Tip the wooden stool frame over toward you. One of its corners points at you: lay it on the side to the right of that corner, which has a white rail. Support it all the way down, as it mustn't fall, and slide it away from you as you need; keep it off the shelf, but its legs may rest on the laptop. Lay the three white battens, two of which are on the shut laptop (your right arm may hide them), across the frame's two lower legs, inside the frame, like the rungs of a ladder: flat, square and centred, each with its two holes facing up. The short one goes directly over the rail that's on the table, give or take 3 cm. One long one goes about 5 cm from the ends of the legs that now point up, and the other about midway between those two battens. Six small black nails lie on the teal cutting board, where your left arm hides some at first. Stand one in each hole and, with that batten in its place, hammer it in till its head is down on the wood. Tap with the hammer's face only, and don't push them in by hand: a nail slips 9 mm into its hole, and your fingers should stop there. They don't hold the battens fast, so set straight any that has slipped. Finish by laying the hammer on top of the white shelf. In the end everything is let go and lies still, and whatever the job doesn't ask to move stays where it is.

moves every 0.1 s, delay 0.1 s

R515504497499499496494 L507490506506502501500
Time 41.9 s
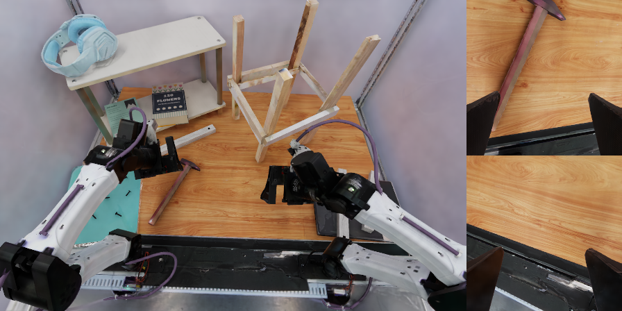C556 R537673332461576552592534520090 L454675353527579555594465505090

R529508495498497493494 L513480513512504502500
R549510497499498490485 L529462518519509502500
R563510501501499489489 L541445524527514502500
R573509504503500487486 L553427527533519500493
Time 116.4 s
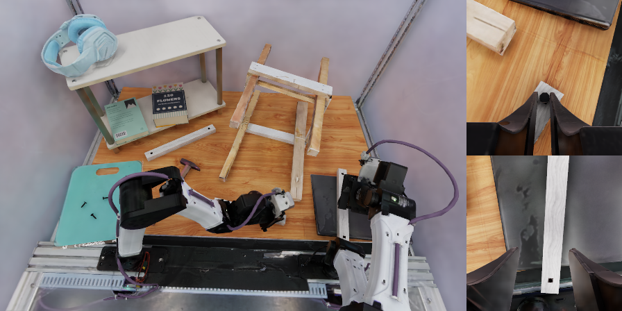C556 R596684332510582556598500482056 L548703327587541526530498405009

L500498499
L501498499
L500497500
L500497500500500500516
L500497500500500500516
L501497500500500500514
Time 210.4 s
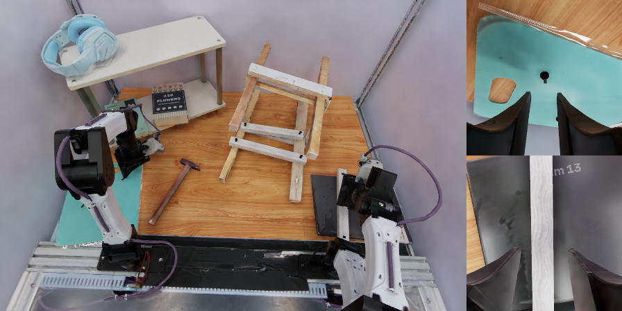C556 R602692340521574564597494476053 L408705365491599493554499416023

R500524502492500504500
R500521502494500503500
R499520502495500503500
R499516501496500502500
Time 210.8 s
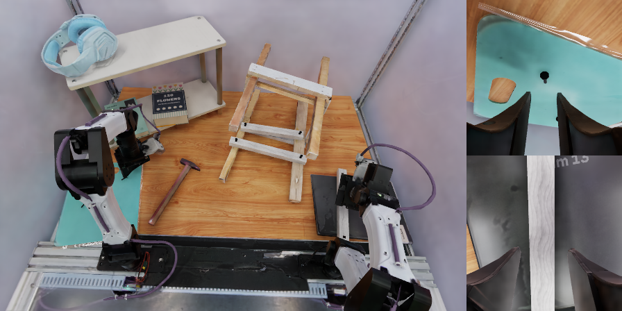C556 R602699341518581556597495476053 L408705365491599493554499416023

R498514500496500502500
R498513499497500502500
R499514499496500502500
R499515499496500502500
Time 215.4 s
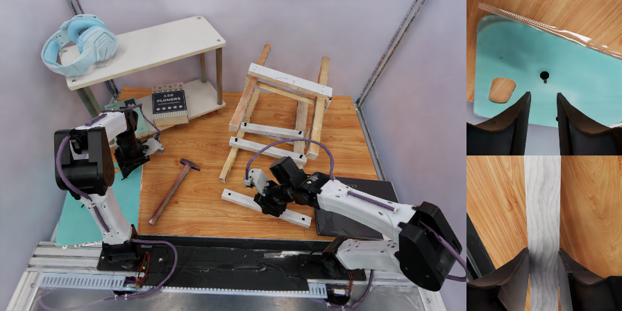C556 R529702334448584517532501595030 L408705365491599493554499416023

R464512513505495506490
R479505512505499506490
R489506507502500504490
R494506502
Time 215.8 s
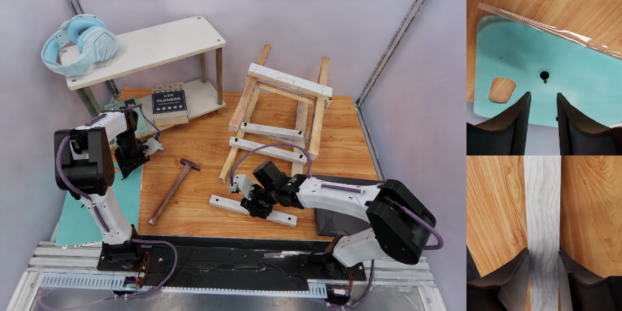C556 R521709334447584514525500597030 L408705365491599493554499416023

R495503501
R494501502
R494501502
R494501502
R494501502
R494501502
R495500502
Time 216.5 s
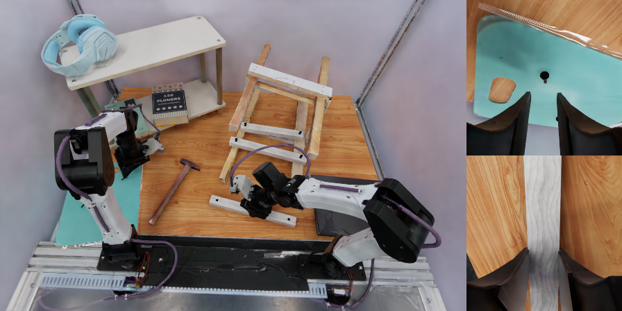C556 R521709335447584514526500597030 L408705365491599493554499416023

R496501501
R497501500
R498501499
R498501499
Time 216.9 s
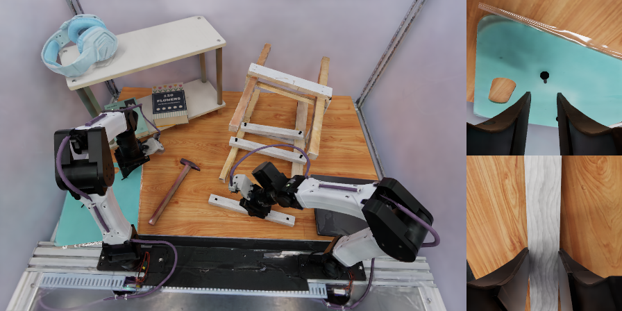C556 R520709335446583515526500597030 L408705365491599493554499416023

R498501499
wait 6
R500501498500499500523 L498510500496497505500
R500501498500499500523 L496519500493495510500
R505497494497499497522 L496525500493495509500
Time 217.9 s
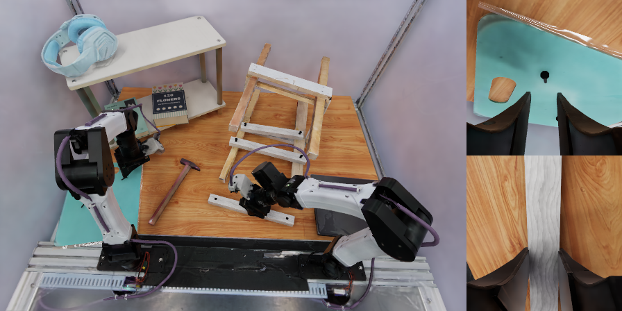C556 R520710336445582515526500597040 L408705365490599492555499417023

R511491489495499494500 L498528500494496507500
R516480489495503494500 L499519502498497504500
R518468492496506495500 L500511501500498503500
R542467491498520496500 L501509498
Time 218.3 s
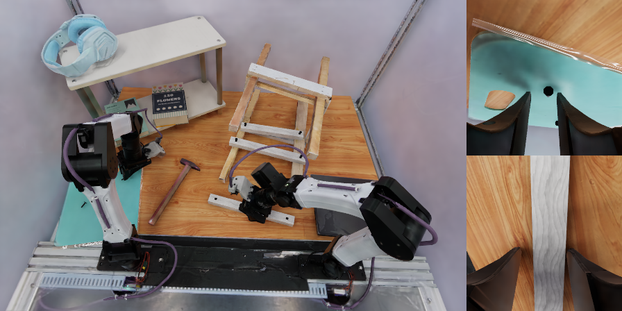C556 R522710333448585511526503597052 L407710366485598488558499419023

R565470492500534496500 L501508496497499502500
R588481484499542493500 L502508495497499501500
R602493476496545490500 L502508494496499501500
R598499473494545490500 L502508495497500501500
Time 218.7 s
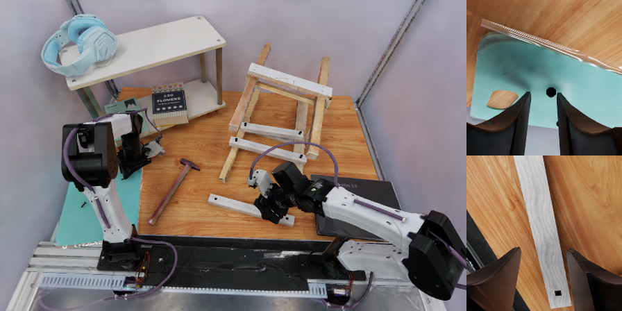C556 R536700331450582527550502587052 L406710366484598489559501419023

R592500471493544491500 L501507495497500501500
R580500472493541493500 L501504496
R571500471493538494500 L500502498
R563498476495537495500 L500502498
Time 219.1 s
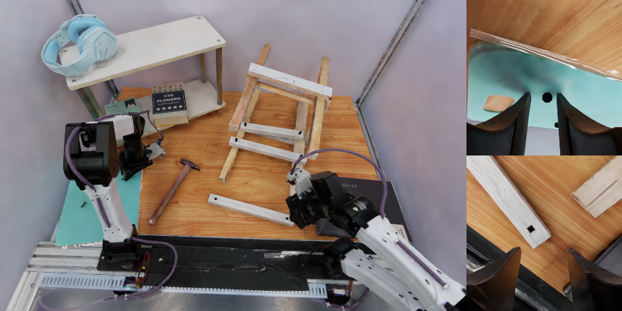C556 R557696328463582544578502562052 L407712366483598487559500419023

R558496481496537496500 L500502498
R558489491498537497500 L500502498
R558481499499536497500 L500502498
R559471512502534497500 L500502498
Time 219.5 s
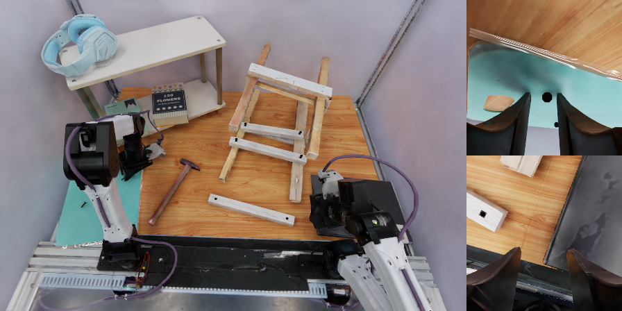C556 R577694326487582556598502520052 L407712366482598487559500419023

R555464521503529497500 L500502499
R541472517500520498500 L501502499
R530478512499514498500 L501502499
R516484505500507498500 L501502499
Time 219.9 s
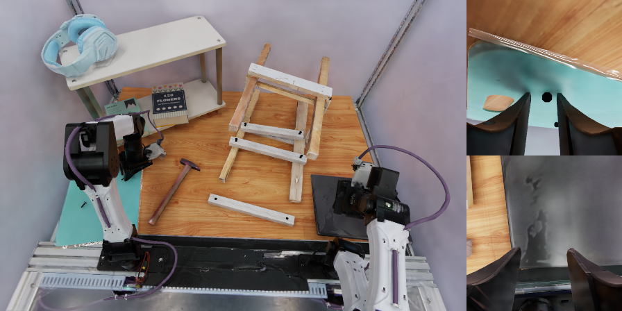C556 R593688331507583555599502485052 L407712366482598487559500419023

R509486501502503497500
R505487500502502497500
R505488499502501497500
R505488499502502497500
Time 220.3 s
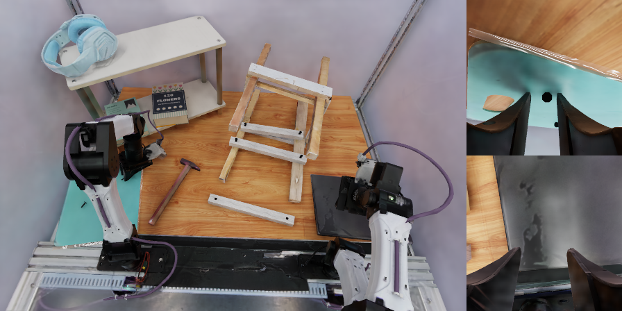C556 R595687332508584554598502483052 L407712366482598487559500419023

R506488498502502497500
R504490498502501497500
R503495496
R501500495
